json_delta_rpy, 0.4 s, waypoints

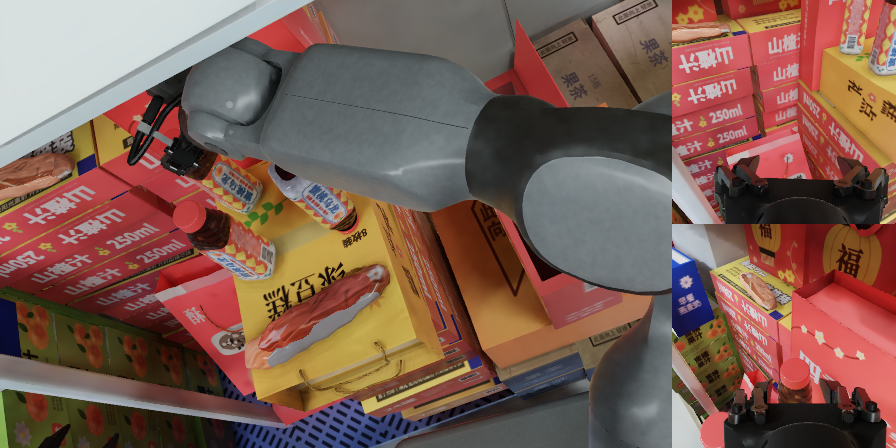R 580 151 219, 44 59 -68, 80 -60 0, 56. L 298 455 39, 76 -30 -58, -38 -93 0, 89. Camera 76 -224 890, 42 26 -87, -20 -91 -36

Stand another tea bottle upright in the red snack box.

{"right": {"position": {"x": 18.8, "y": 24.6, "z": -25.8}, "rotation": {"roll": 0.6, "pitch": -0.5, "yaw": 0.0}}}
